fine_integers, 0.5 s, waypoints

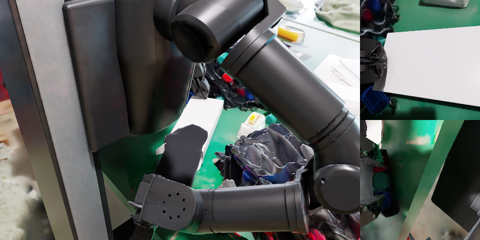R 8 -81 26, 50 44 -75, -50 85 17, 51. L 448 178 53, 34 -17 -93, -47 82 -32, 0. Camera -402 -561 716, 57 59 -57, 72 -70 0
805,-8122,2580,-5726,23943,4381,5092,44752,17760,5299,-7701,27242,-3781,0

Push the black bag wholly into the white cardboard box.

982,-8070,2575,-5516,23663,4471,4991,44252,17724,4801,-7709,27413,-3730,0
